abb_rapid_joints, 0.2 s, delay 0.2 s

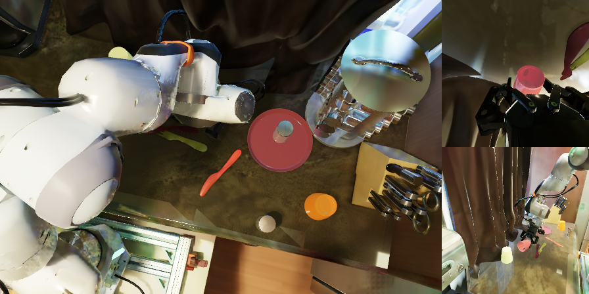R joints -20 22 -7 -133 60 127 -149, 464 -97 26, 20 64 -74, -95 31 1, 82. Camera 146 -314 1024, 20 4 -98, 22 -98 0
MoveAbsJ [-20.5,21.7,-7.3,-132.8,59.8,127.0,-149.1], vmax, fine, tool0;
g_MoveTo 81.5;

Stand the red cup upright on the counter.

MoveAbsJ [-20.2,21.8,-7.0,-132.9,60.1,128.2,-149.3], vmax, fine, tool0;
g_MoveTo 87.6;
